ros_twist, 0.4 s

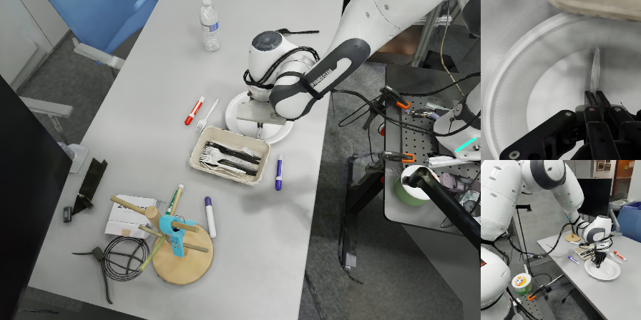R 602 67 17, 0 0 -100, 100 3 0, 7. Camera 536 660 893, 10 -45 -89, -98 -21 -1

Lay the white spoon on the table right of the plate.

twist: {linear: {x: 0.000, y: 0.000, z: 0.106}, angular: {x: 0.00, y: 0.00, z: 0.00}}
gripper: {position: 0.000}
